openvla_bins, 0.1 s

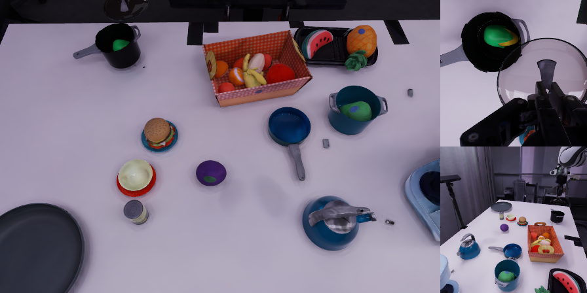R -234 -359 723, 7 43 90, 99 -12 -2, 11. Camera 721, 0 -45 -89

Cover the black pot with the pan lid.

117 128 140 128 128 128 1
